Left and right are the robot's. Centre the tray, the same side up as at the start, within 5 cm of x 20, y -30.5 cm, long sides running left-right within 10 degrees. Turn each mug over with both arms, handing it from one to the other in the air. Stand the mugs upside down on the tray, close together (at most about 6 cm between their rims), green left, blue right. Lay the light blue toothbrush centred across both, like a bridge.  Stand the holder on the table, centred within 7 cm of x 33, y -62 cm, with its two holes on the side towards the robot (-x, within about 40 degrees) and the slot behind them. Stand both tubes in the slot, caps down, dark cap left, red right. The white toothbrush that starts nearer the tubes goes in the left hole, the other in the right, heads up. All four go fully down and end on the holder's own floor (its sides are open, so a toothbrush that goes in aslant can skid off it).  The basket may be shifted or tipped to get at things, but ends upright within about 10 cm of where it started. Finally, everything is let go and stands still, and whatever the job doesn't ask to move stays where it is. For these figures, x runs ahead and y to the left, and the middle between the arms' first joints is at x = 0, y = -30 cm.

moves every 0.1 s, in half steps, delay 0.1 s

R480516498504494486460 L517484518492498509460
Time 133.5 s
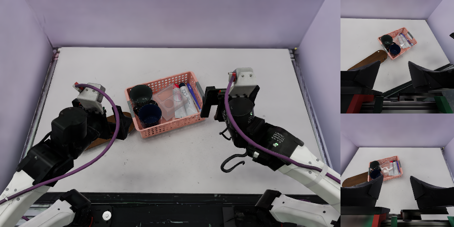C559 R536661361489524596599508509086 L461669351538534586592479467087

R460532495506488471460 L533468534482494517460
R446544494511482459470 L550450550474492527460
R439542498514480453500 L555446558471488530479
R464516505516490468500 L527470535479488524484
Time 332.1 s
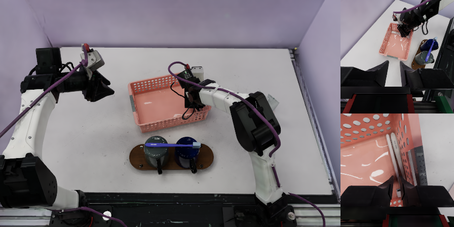C559 R525735403508581557600492497021 L452673381581539543546502411034

R473488493492484509500
R474488492494488506500
R481488495495490503500
R484490496497492502500
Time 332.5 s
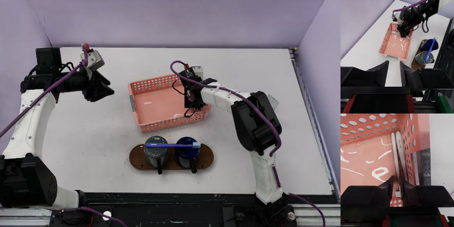C559 R524736402502583555600496501021 L452673381581539543546502411034

R486492496498494501500
R487494498
R487494498
R487492498
R487492498
R487492498
R490492499
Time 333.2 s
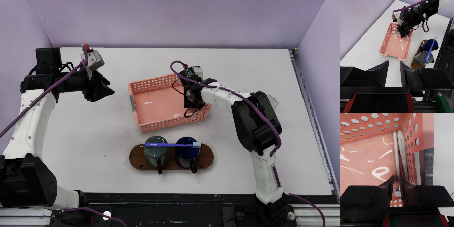C559 R523736402501584555600497503021 L452673381581539543546502411034

R493494500
R495494503
R496494505
R497494506
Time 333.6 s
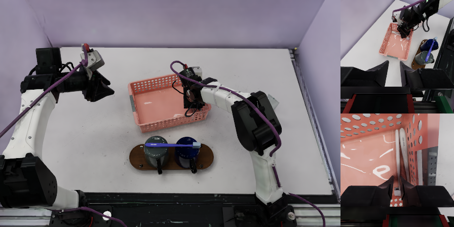C559 R523736401500585553600498504021 L452673381581539543546502411034

R497494506
R499494505
R499494505
R501494506
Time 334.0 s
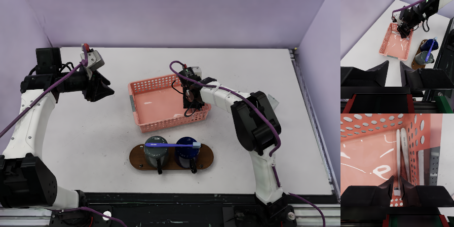C559 R522735401500585553600497504021 L452673381581539543546502411034

R501494506
R501496506
R501496506
R501496506
R501496506
R500496504
R499496503
hold
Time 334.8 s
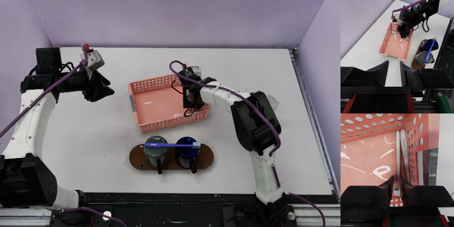C559 R522735402500584554600497504021 L452673381581539543546502411034

R500498500500500500480
R500498500500500500479
R500498500500500500487
R500498500500500500495
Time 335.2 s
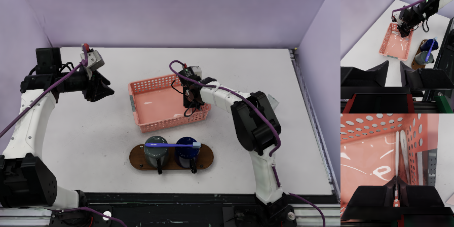C559 R522735402500584554600497504006 L452673381581539543546502411034

R500500500500500500495
R500498500500500500495
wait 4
R502476496
R503452494
R504408486
R505368481
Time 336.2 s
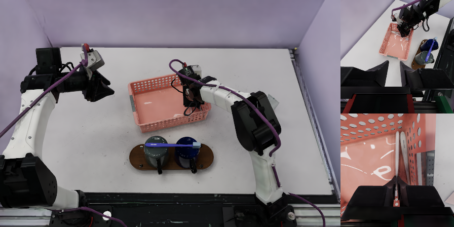C559 R522731402501585553600497504006 L452673381581539543546502411034

R507334475498504504495
R508316474498506508495
R539342456489516518495
R572382433478524526495
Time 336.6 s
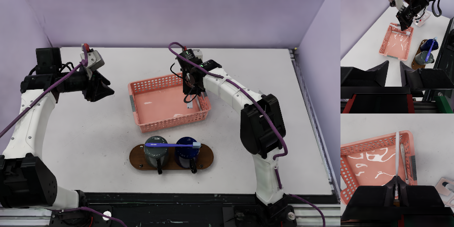C559 R521705403497582557600502503006 L452673381581539543546502411034

R589428414470528531495
R596448419469532534495
R579468424472528532495
R559476419472526535495
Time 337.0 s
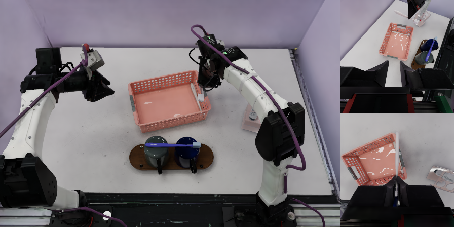C559 R536694396494586551598514487006 L452673381581539543546502411034

R551476417472524539495
R541482428476522535495
R541476428475524537495
R538474427475528540495
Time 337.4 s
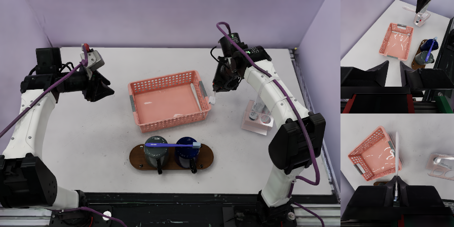C559 R543690389489588547594524476006 L452673381581539543546502411034

R532476428469530546495
R532476431468532549495
R520478442465532551495
R508484447462530550495
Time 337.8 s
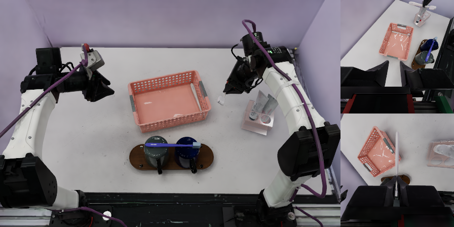C559 R550685384480589541583537459006 L452673381581539543546502411034

R501486453460530551495
R497482463460530551495
R495478468460532551495
R495476471460532551495
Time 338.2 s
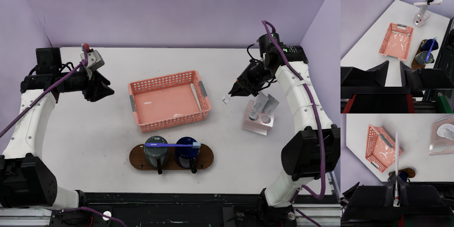C559 R553682380469589533568545442006 L452673381581539543546502411034

R495482468460534551495
R498484464458534552495
R502480460459536554495
R505480453460536555495
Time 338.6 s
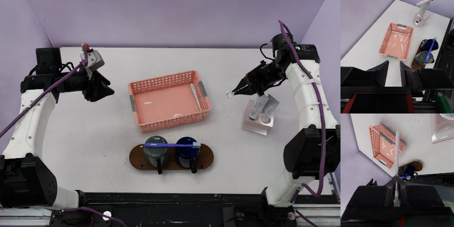C559 R555679378458586528549548427006 L452673381581539543546502411034

R507480448460538555495
R507474445465538555495
R509466448469538555495
R511464452471540554495
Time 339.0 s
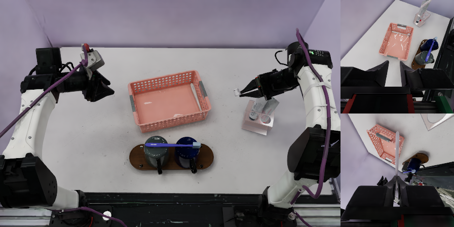C559 R560678374448581526525544414006 L452673381581539543546502411034

R517468458471540554495
R521474465471540554495
R525476472472542556495
R531478477473542557495
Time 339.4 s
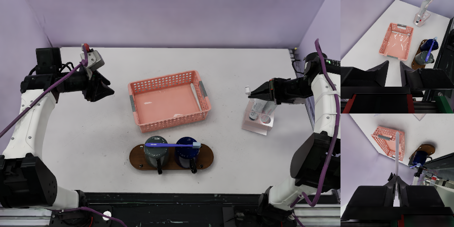C559 R567676371440574530500538407006 L452673381581539543546502411034

R534480483475544556495
R539480487478544557495
R543482491479544556495
R545482494481540555495
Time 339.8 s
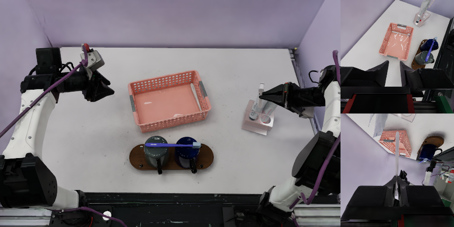C559 R576676371436567538474527407006 L452673381581539543546502411034

R529480495486530547495
R511496498489522541495
R494514501490516538495
R489518502491514536495
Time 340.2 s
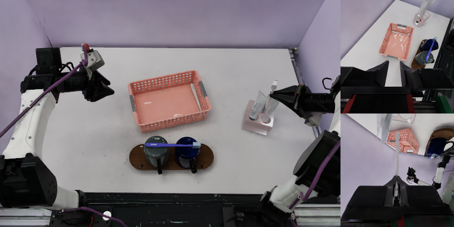C559 R581677371434561543460521411006 L452673381581539543546502411034

R489514504494512529495
R487506505498508524495
R486506504497506523495
R482504501499504522495
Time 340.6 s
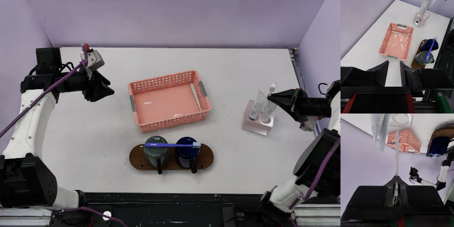C559 R581681372434560545457518412006 L452673381581539543546502411034

R481504499499504522495
R478506499497504523495
R476504498497504523495
R479496496499502522495
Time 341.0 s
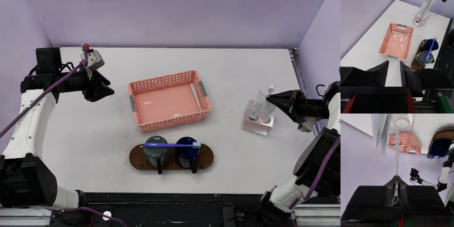C559 R581684373434560545456517412006 L452673381581539543546502411034

R481490495499502522495
R482486492499502522495
R482486492498502520495
R481486490498502520495
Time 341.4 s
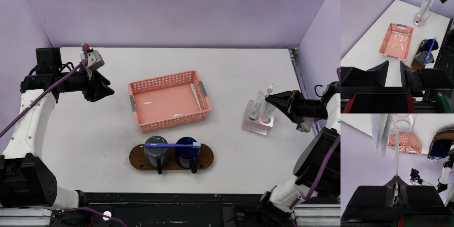C559 R581684374434560546455518412006 L452673381581539543546502411034

R481486490498502520495
R482486489498502520495
R487486494499500514495
R493488495501500509495
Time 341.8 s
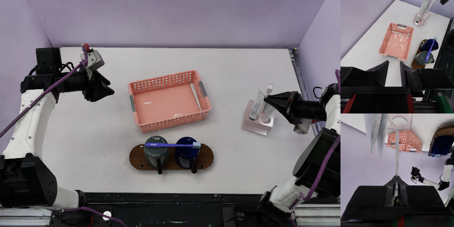C559 R579683373431556546454514413006 L452673381581539543546502411034

R496492498
R498498497
hold
hold
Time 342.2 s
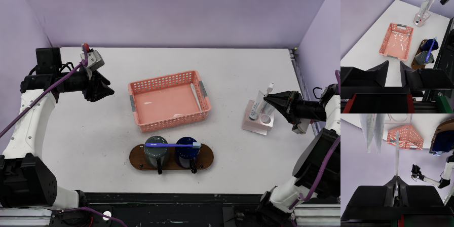C559 R579682373429554546453514413006 L452673381581539543546502411034

hold
hold
hold
R498510497502498499495
R497516495503498498495
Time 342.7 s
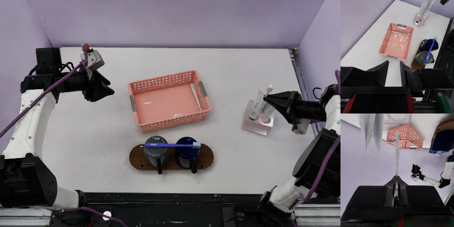C559 R579682372429554546453513413006 L452673381581539543546502411034

R497522495
R500522500507498496495
R503522505509498495495
R504522507509498495495
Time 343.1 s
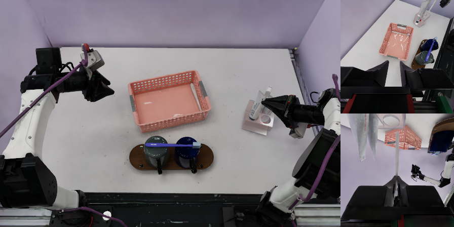C559 R577686371428554544453510412006 L452673381581539543546502411034

R507524508509498495495
R507526508509498495495
R507532508509498495495
R508536509507498496495
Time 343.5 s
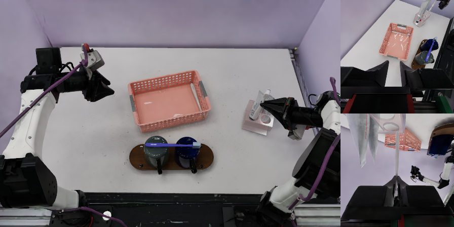C559 R577689370428554545453511412006 L452673381581539543546502411034

R508546509507498496495
R509556511505498497495
R509566511
R510566513
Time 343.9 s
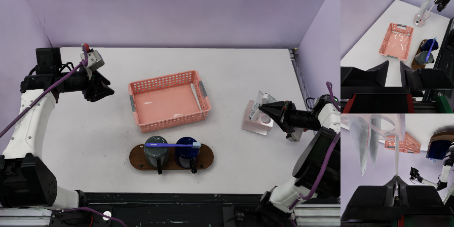C559 R577696371429553545454513412006 L452673381581539543546502411034

R509554511
R509546511
R508540509
R508538509
